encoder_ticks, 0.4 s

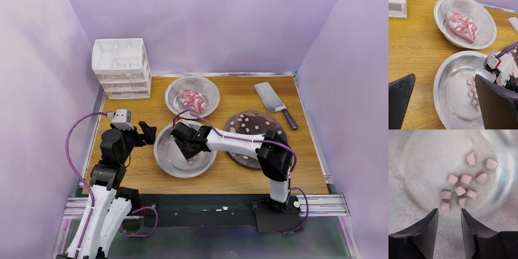R joints 62 110 83 -38 12 23, 221 63 77, 37 26 -89, 58 -82 0, 31. L joints -11 30 36 -19 4 -17, 250 236 247, 94 -25 -25, -17 -94 30, 86. Camera -169 45 965, 50 -1 -87, -1 -100 0
2749,3303,2987,1617,2188,2315,31,1923,2392,2455,1827,2096,1853,86

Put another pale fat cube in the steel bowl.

2659,3110,2856,1570,2080,2092,31,1923,2392,2455,1827,2096,1853,86
